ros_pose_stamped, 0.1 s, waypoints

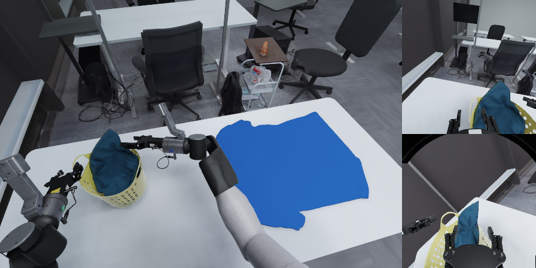R 596 139 218, 40 90 -18, 69 -43 -58, 70. L 504 324 246, 89 12 -43, 19 -97 12, 47. Camera 137 -19 794, 60 -14 -79, -23 -97 0
right_pose: {position: {x: 0.5957, y: 0.1390, z: 0.2181}, orientation: {x: -0.744, y: -0.195, z: -0.401, w: 0.497}}
right_gripper: {position: 0.0699}
left_pose: {position: {x: 0.5036, y: 0.3239, z: 0.2463}, orientation: {x: -0.839, y: -0.114, z: -0.532, w: 0.002}}
left_gripper: {position: 0.0465}

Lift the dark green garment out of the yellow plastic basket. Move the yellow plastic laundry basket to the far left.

right_pose: {position: {x: 0.6011, y: 0.1518, z: 0.2157}, orientation: {x: -0.742, y: -0.197, z: -0.403, w: 0.498}}
right_gripper: {position: 0.0698}
left_pose: {position: {x: 0.5036, y: 0.3251, z: 0.2370}, orientation: {x: -0.839, y: -0.111, z: -0.533, w: 0.001}}
left_gripper: {position: 0.0451}
